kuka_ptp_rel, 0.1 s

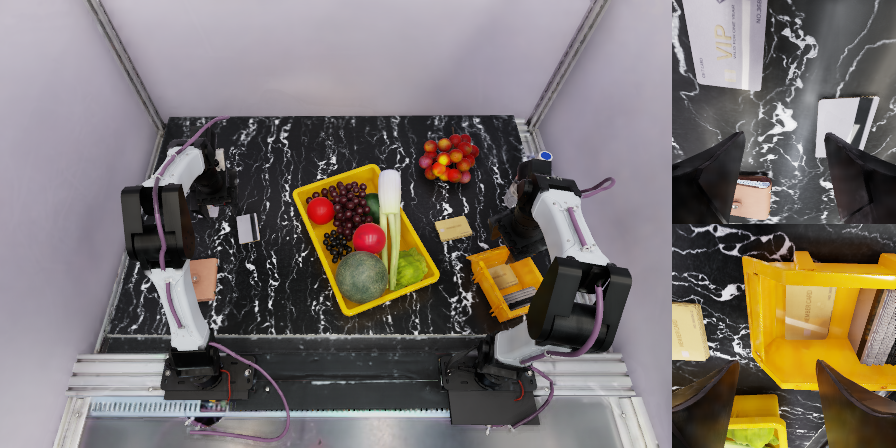R joints -11 86 64 -61 12 58, 259 -364 110, 9 -23 -97, -94 -33 -1, 61. L joints 3 119 91 -52 -1 -5, 400 331 47, 17 4 -99, 15 -99 -1, 65. Camera -172 14 963, 50 1 -86, 0 -100 -1

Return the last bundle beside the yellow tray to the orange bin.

R: PTP_REL {A1 1.85, A2 2.82, A3 2.79, A4 -0.57, A5 0.21, A6 2.24}
R: GRIP(62.5)
L: PTP_REL {A1 1.25, A2 1.92, A3 2.87, A4 -0.75, A5 0.29, A6 2.60}
L: GRIP(66.3)
